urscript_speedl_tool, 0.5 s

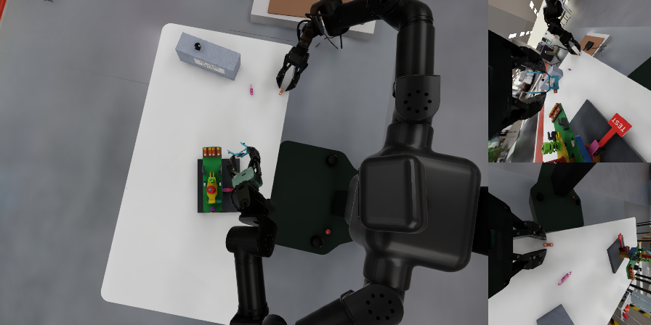R 177 1181 449, -29 76 -57, -89 -1 45, 25. L -6 989 145, -16 62 77, -81 36 -46, 57. Camera 1193, 1 99 11, 100 -1 0

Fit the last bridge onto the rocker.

speedl(in_tool([0.003, 0.001, 0.001, 0.00, 0.01, 0.00]), a=5) # right
rq_move(255) # right
speedl(in_tool([0.000, 0.000, 0.000, 0.00, 0.00, 0.00]), a=5) # left
rq_move(212) # left
